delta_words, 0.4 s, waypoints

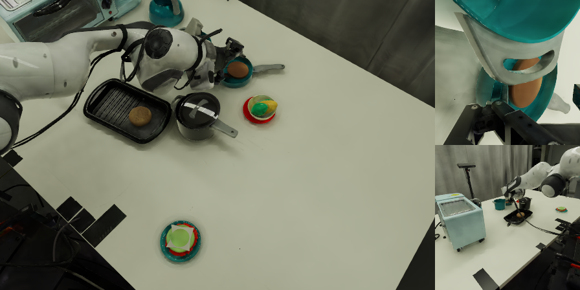R 46 805 677, 53 73 43, 56 -68 47, 74. Camera 845, -1 89 45, 100 1 0

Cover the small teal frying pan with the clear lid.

R left 32 up 71 near 31 tipnear 9 ccw 5 tipright 12 close 1
